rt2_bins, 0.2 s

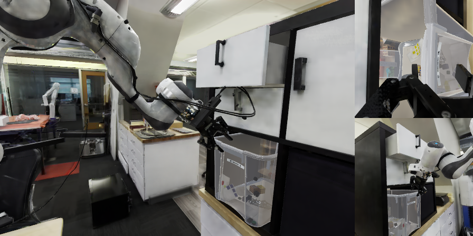R 718 16 342, 63 -40 -67, -73 1 -69, 56. Camera 227 -454 542, 49 86 -15, 87 -49 2

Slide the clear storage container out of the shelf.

0 132 125 123 128 128 128 89
